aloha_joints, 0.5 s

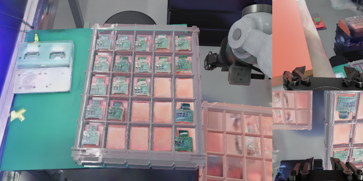R joints 98 32 -151 108 -39 33 -23, 485 -395 159, 38 2 -93, 7 100 5, 40. L joints 35 75 -7 -115 -135 26 33, 416 321 545, 77 -25 -59, -29 -96 2, 89. Camera 7 -195 902, 48 3 -87, 0 -100 -3
[0.605, 1.302, -0.131, -2.008, -2.363, 0.449, 0.585, 1.00, 1.703, 0.563, -2.634, 1.885, -0.675, 0.574, -0.407, 0.45]

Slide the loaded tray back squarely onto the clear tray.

[0.605, 1.302, -0.131, -2.008, -2.363, 0.449, 0.585, 1.00, 1.790, 0.553, -2.685, 1.888, -0.684, 0.612, -0.397, 0.46]
